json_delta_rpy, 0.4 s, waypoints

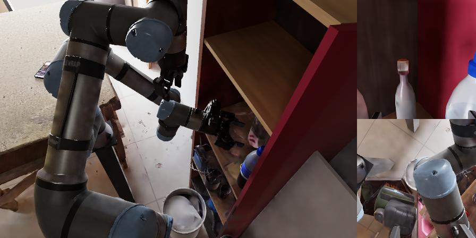R 293 -92 651, 0 1 -100, 82 58 0, 64. L 524 -208 436, 80 -54 -27, -56 -83 0, 88. Camera 113 -574 1194, 23 56 -80, 92 -39 0

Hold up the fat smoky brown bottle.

{"right": {"position": {"x": 0.0, "y": 0.1, "z": 0.0}}, "left": {"position": {"x": 3.7, "y": 5.0, "z": -1.7}, "rotation": {"roll": -0.3, "pitch": 0.5, "yaw": 0.9}}}
